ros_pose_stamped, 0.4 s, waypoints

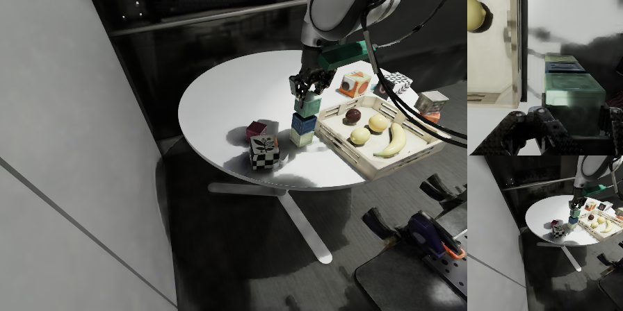R 589 111 154, 0 0 -100, 0 100 0, 48. Camera 141 525 527, 66 -25 -71, -41 -91 -7
pose: {position: {x: 0.5887, y: 0.1111, z: 0.1543}, orientation: {x: -0.001, y: -1.000, z: -0.001, w: 0.001}}
gripper: {position: 0.0485}

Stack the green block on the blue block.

pose: {position: {x: 0.5900, y: 0.1114, z: 0.1412}, orientation: {x: 0.000, y: -1.000, z: -0.001, w: -0.001}}
gripper: {position: 0.0088}
